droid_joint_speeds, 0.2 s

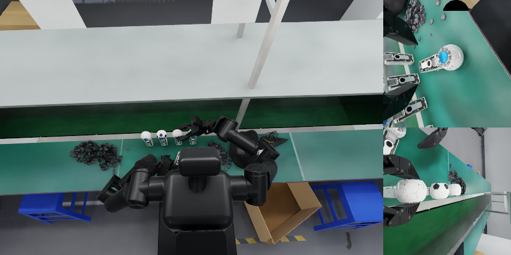R joints -38 -35 54 -108 -32 32 42, 400 109 142, -2 87 -49, 100 1 -2, 52. L joints 6 43 -19 -153 -73 -66 -84, 242 116 98, 52 -27 -81, 47 88 0, 88. Camera -144 21 1290, 46 -1 -89, -2 -100 -1

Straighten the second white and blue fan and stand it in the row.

[0.00, 0.01, 0.01, 0.01, 0.01, -0.01, 0.00, 0.56, 0.00, 0.00, 0.00, 0.00, 0.00, 0.00, 0.00, 0.19]
